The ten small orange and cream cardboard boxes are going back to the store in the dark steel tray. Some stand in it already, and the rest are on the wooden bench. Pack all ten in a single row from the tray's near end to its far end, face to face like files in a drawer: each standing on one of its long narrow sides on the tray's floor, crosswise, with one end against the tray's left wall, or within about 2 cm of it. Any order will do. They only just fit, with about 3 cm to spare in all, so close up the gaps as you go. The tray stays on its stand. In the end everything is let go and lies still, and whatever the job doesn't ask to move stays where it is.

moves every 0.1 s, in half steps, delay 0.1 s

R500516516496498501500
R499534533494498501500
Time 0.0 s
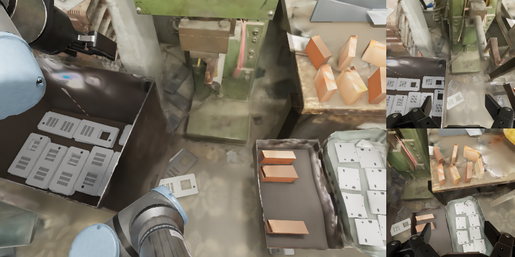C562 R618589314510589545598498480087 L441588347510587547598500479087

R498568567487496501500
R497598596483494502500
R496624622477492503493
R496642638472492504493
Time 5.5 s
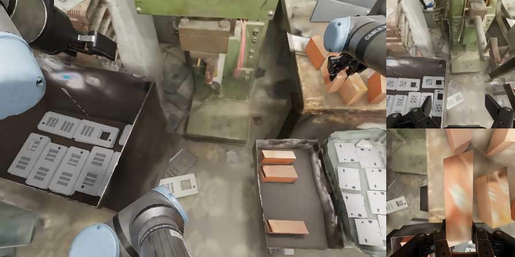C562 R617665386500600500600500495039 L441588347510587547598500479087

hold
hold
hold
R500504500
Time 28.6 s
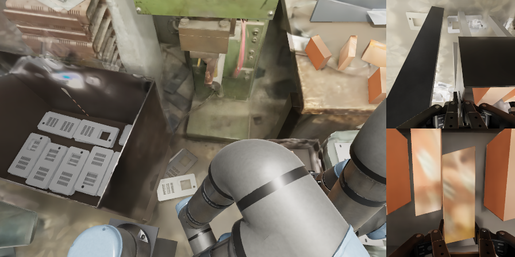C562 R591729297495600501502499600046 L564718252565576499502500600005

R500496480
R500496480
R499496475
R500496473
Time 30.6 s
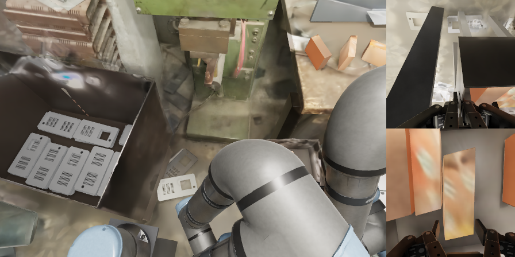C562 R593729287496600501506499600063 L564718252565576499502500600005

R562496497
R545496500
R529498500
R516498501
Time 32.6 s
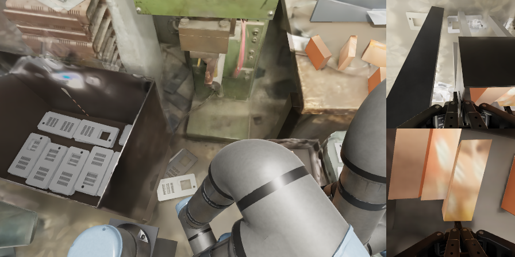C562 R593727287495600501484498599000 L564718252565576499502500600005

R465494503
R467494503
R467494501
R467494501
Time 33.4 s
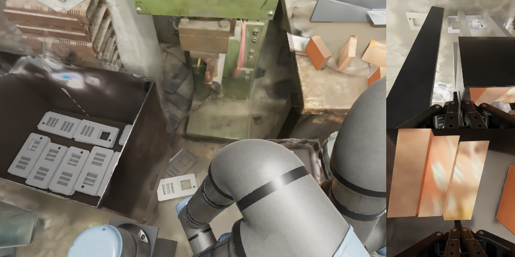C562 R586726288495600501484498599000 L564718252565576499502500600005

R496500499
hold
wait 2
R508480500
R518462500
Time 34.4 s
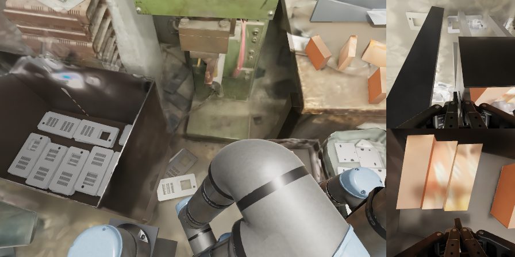C562 R588717289495600501483498598000 L564718252565576499502500600005

R522298531500482500500
R529290543500478498500
R551298568500472498514
R568310591500466498506
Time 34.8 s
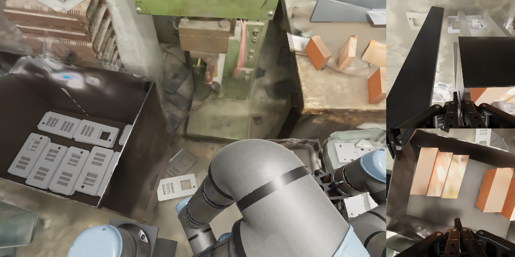C562 R590695293495600501476498597000 L564718252565576499502500600005

R589346616500462498512
R605376636500458498512
R619414651500456498507
R629444661500456498511
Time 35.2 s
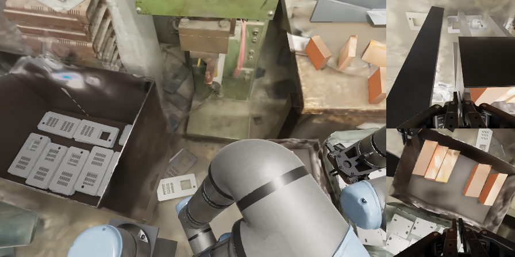C562 R599676306496600501461498592009 L564718252565576499502500600005

R633466668500456498513
R636478673498456498512
R638484674498454498513
R638488674498454498512
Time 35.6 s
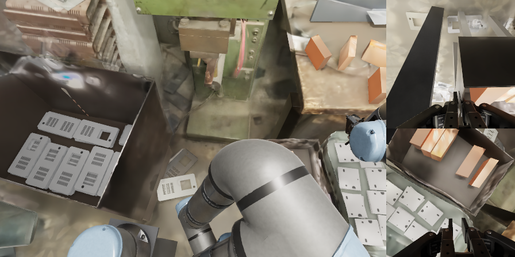C562 R614670327497600500444498583021 L564718252565576499502500600005

R638490674500454498514
R638490674500454498513
R636490675500456498513
R636490675500456498512
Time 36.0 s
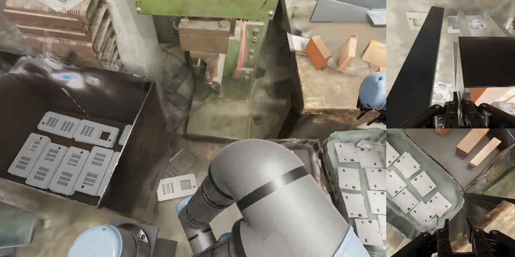C562 R630668348498600500429499571033 L564718252565576499502500600005

R636490673500456498513
R636490673500456498512
R636490673500454498514
R636490673500454498513
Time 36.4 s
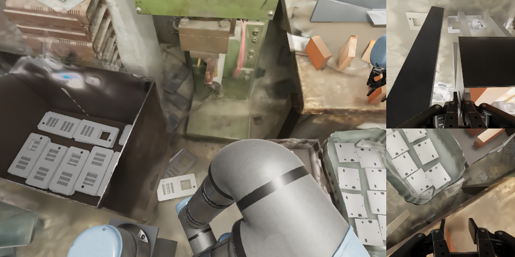C562 R646667369499600500417499556045 L564718252565576499502500600005

R633494668500456498513
R628496663500458498512
R605516629498466498508
R581534598498474498507
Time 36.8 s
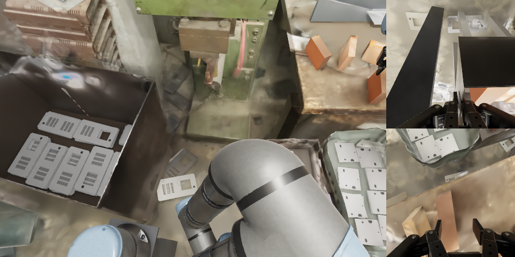C562 R661666390499600500408499540057 L564718252565576499502500600005

R552534561498484498500
R532528534500490500500
R517516516
R508508508
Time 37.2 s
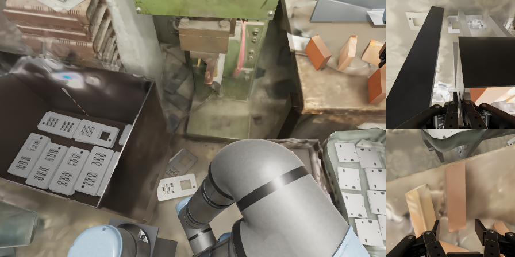C562 R669669400500600500405500532062 L564718252565576499502500600005

R505504503
hold
hold
hold
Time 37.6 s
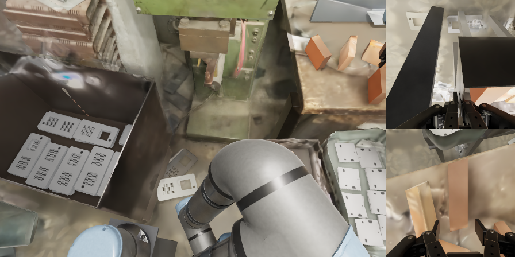C562 R670670400500600500405500531062 L564718252565576499502500600005

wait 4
R494516499
R493530496
R492552498
R492570498
R496576499
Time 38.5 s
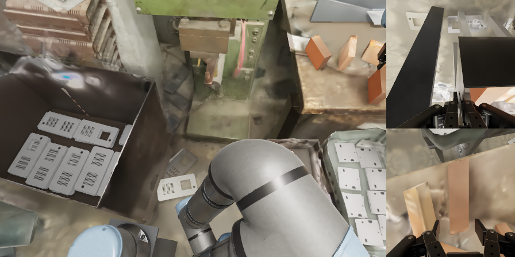C562 R669673400500600500405500531062 L564718252565576499502500600005

R496576499
R498558500
R498540500
R498522500500500498460
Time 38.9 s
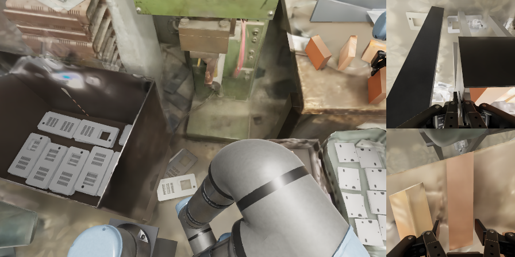C562 R669681400500600500405500531062 L564718252565576499502500600005

R498510502500500498460
R500502502500500500460
R500496502
R500494500500500500460
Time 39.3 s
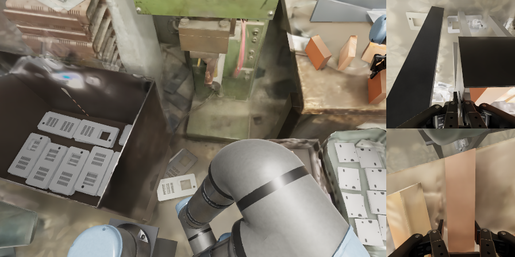C562 R669684400500600500405500531041 L564718252565576499502500600005

R502492500500500500467
R502472500500500500466
R502454500500500500466
R502424500
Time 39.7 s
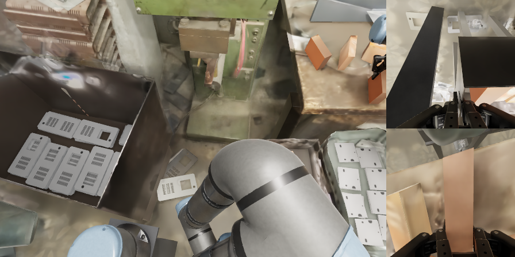C562 R669684400500600499405500531034 L564718252565576499502500600005

R502396502
R502388502
R500390502
R500414500
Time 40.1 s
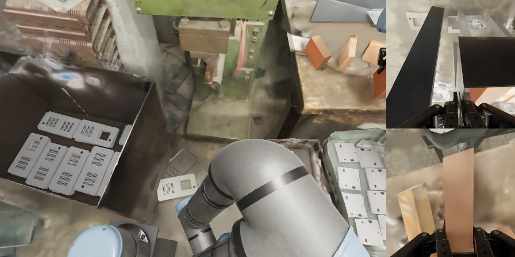C562 R669674400500600499405500531034 L564718252565576499502500600005

R500440500
R500462500
R500476502
R500484502
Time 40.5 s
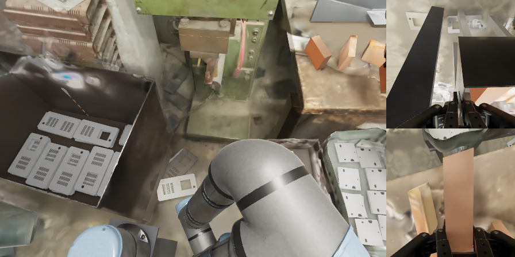C562 R669667400500600499405500531034 L564718252565576499502500600005

R500488502
R500494500
hold
hold
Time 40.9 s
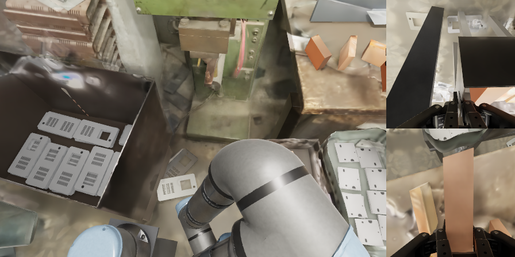C562 R669665400500600500405500531034 L564718252565576499502500600005

hold
R500504500
R500504500
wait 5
R487500483498506500490
R474494468498510500490
R447488433500522500490
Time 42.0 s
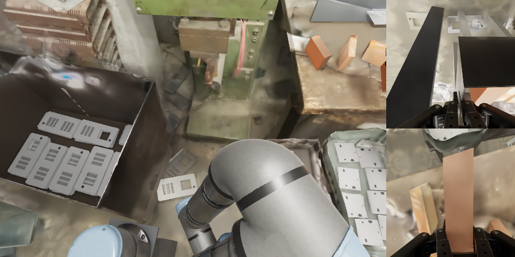C562 R668665399500600499405500532034 L564718252565576499502500600005

R423478403500532500490
R401484374500544500490
R386490354500552502490
R377496342500556502490
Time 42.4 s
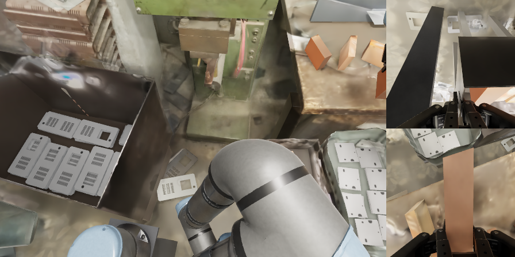C562 R660664389500600499410500543034 L564718252565576499502500600005

R372502335500560502490
R369504332502562502490
R369506330502562502490
R367508330502562502490
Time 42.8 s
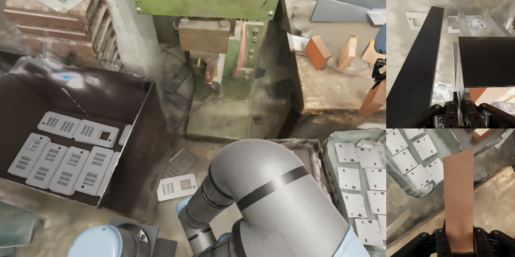C562 R645664370499600499423500564034 L564718252565576499502500600005

R369508330500564502490
R369508330500564502490
R369508330500564502490
R369510330500564502490
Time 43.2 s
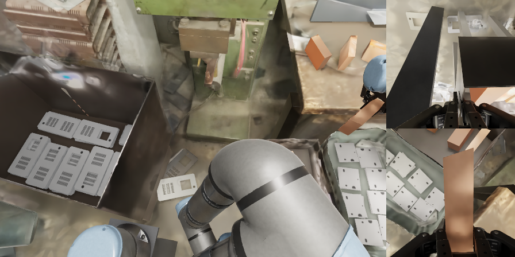C562 R629665349498600499442500582034 L564718252565576499502500600005

R369512330500562502490
R372526335499562504490
R377540340501560504490
R390568357502556502490
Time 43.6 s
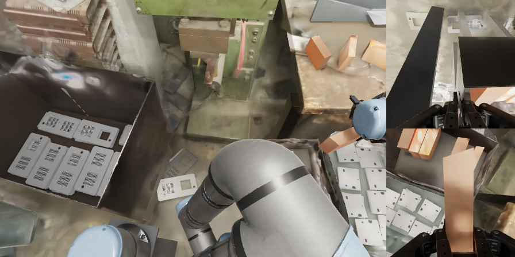C562 R613667329497600499466500594034 L564718252565576499502500600005

R401592372502550502490
R420616397500542502490
R432632416500536502490
R444640430500532502490
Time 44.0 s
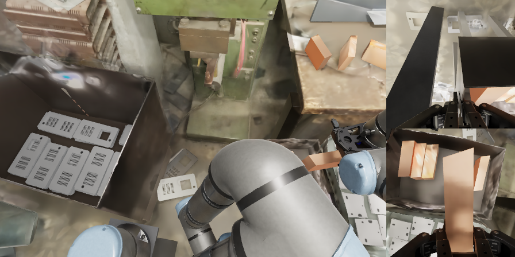C562 R601677313496600500486499599034 L564718252565576499502500600005

R452646440500528502490
R460630450500524502490
R466614458500520500490
R478578471500514500490
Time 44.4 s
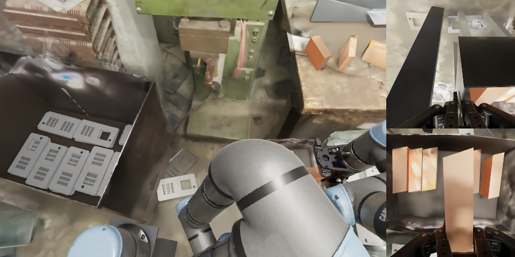C562 R595694306495600501499499600034 L564718252565576499502500600005

R486550481500508500490
R492526490
R497512495
R498506498
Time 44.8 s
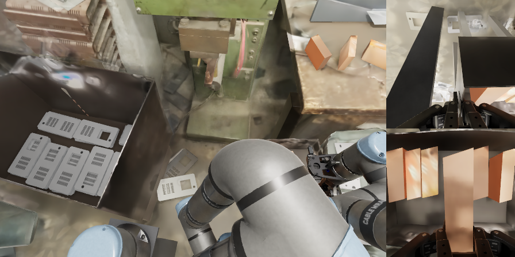C562 R593702303495600501503499600034 L564718252565576499502500600005

hold
hold
hold
hold
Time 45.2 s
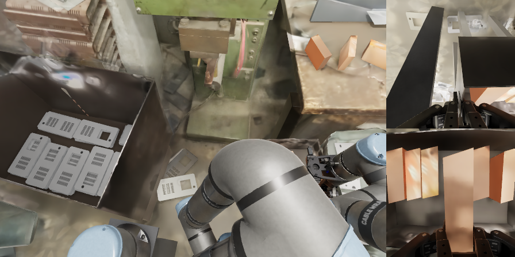C562 R592703303495600501503499600034 L564718252565576499502500600005

hold
R497520495
R492542488
R490576488
R490602490
R491620494
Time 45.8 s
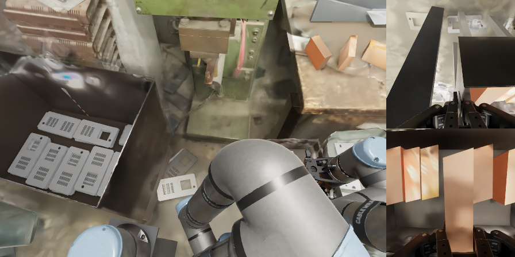C562 R592707302495600501503499600034 L564718252565576499502500600005

R493630496
R493618494
R496606491
R496574481500498500490
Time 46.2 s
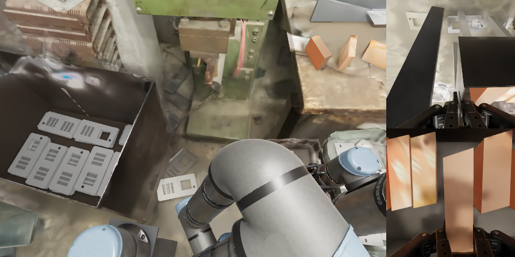C562 R591722301495600501503499600034 L564718252565576499502500600005

R498546473
R498524471
R498510471
R499502475
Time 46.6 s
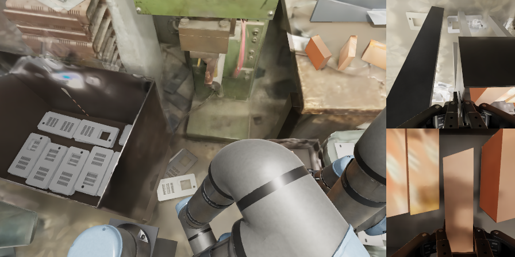C562 R590729299495600501503499600034 L564718252565576499502500600005

R499498477
R500496480
R501496478
R500496473500498500490
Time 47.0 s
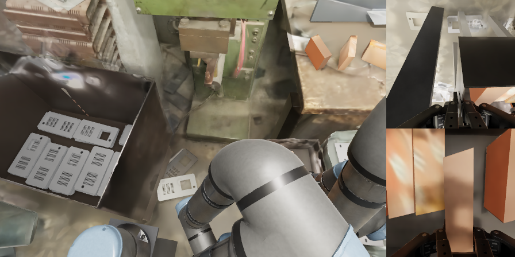C562 R590728297495600502503499600034 L564718252565576499502500600005

R501496469
R499496467
R500498463
R500498463498498500490
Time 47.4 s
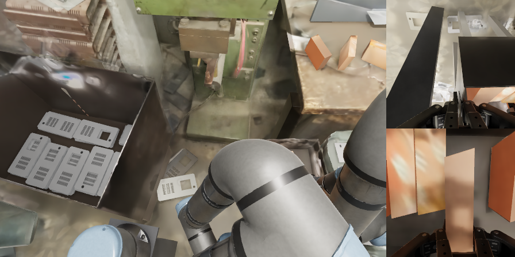C562 R590728294495600502502498600034 L564718252565576499502500600005

R500498461
R500498461
R500496461498496500490
R498496471
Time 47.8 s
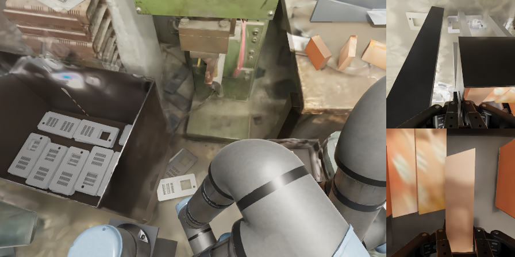C562 R590728290495600502501498600034 L564718252565576499502500600005

R499498477
R499498485
R499500487
R500502490
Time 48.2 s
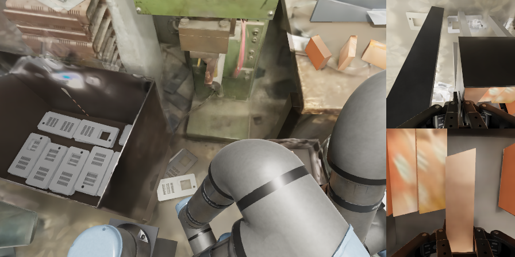C562 R590727288496600502500498600034 L564718252565576499502500600005

R500502490
R500502490
R500502490
R500502490
R500502490
R500502490
R500502490
R500502490
R498502489
R499502496498506502490
R498502500498512502490
R498510500498512502490
R498520500498510502490
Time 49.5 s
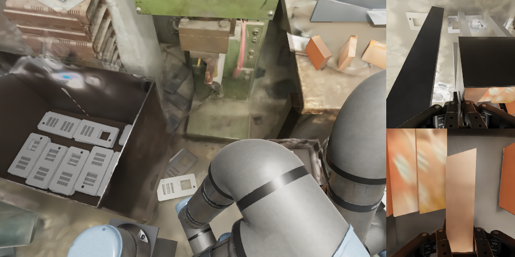C562 R590727288496600502502498600034 L564718252565576499502500600005

R498518500498508502517
R500516500498508500517
R513508499498506500517
R525504499500504500517
